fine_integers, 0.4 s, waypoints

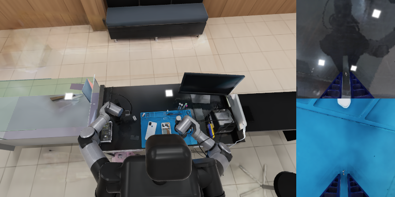R 293 -229 13, 4 -14 -99, -97 -26 -1, 13. L 426 286 9, 0 0 -100, -97 -26 0, 13. Camera 30 36 1225, 45 -1 -89, -5 -100 -1
29284,-22903,1272,24250,-18555,1814,1268,42584,28637,924,-24946,19089,62,1337

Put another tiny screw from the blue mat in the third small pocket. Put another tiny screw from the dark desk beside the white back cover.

29313,-22890,1270,24400,-18390,1791,632,42499,28706,779,-24934,19095,109,588
